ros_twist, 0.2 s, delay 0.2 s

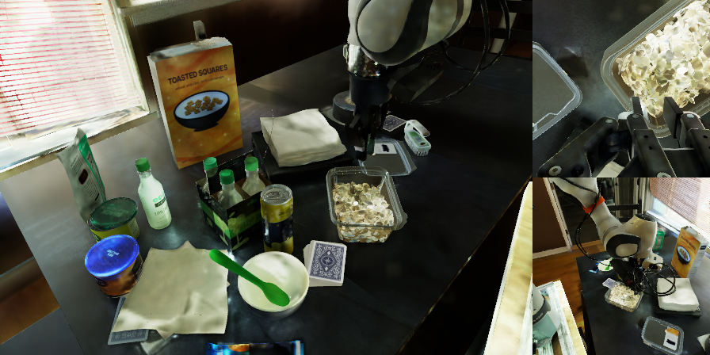R 407 -98 134, -7 1 -100, 9 100 0, 26. Camera 206 496 533, 49 -63 -60, -81 -58 -5

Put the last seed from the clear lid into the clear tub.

twist: {linear: {x: 0.064, y: -0.251, z: -0.064}, angular: {x: 0.02, y: -0.12, z: 0.53}}
gripper: {position: 0.026}
